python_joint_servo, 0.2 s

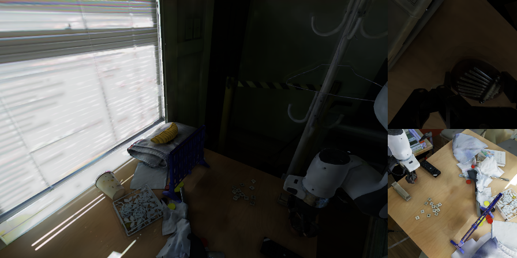R joints -18 10 13 -167 -54 175 -5, 294 39 30, -1 -3 -100, -81 59 0, 66. Camera 302 610 697, 58 -61 -53, -71 -70 4
arm.servo_j([-0.320, 0.179, 0.229, -2.909, -0.945, 3.055, -0.084])
arm.gripper.move(0.066)

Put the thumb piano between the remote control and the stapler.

arm.servo_j([-0.210, 0.273, 0.109, -2.836, -1.119, 3.103, 0.063])
arm.gripper.move(0.026)
